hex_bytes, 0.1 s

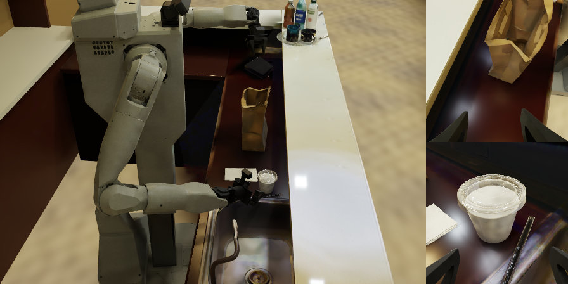R 179 1256 1481, 73 31 61, 65 0 -76, 85. L 236 948 2195, 13 71 -69, -98 0 -18, 50. Base. Head -6 57. Camera 1495, 0 56 83, 100 0 0

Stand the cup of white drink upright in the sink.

8047F38098008008000F0800800800800800800730800800800800800
